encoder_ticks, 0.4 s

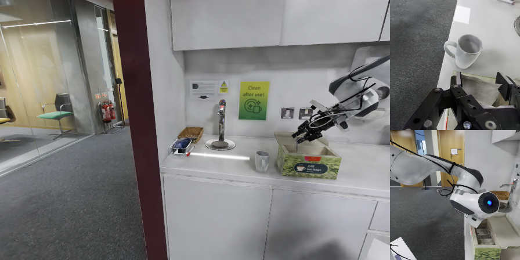R joints -14 2 -32 -119 57 112 56, 516 -279 196, 59 49 -64, 72 -68 15, 53. Camera 143 636 535, 75 -58 -31, -62 -78 -2
1889,2068,1680,691,2694,3319,2683,53

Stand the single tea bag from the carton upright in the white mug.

1889,2037,1680,632,2838,3319,2750,14
